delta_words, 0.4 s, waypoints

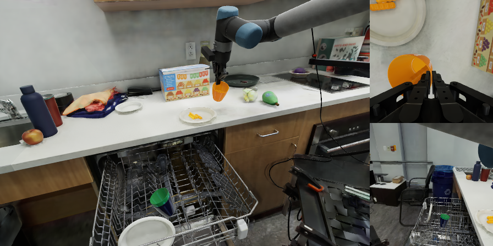R 143 222 867, -6 94 33, -27 -33 91, 3. Camera 366, -3 45 89, 100 7 0

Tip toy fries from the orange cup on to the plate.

R right 65 down 37 away 4 tipnear 19 cw 3 tipright 4 close 3
